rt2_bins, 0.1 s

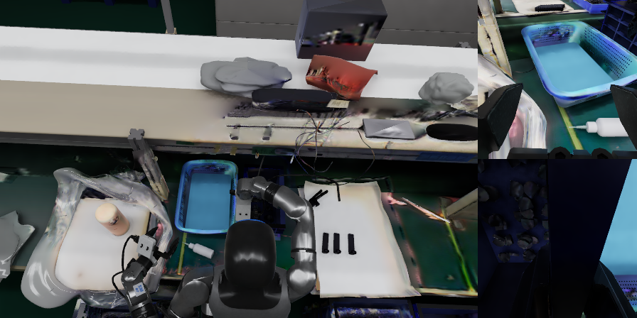R 308 12 111, 12 -3 -99, 2 100 -3, 16. L 161 270 151, 88 -39 -28, -38 -92 6, 81. Camera -121 44 1081, 54 0 -84, 3 -100 3

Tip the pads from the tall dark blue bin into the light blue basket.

0 128 127 131 128 127 128 255 128 128 128 128 128 128 1
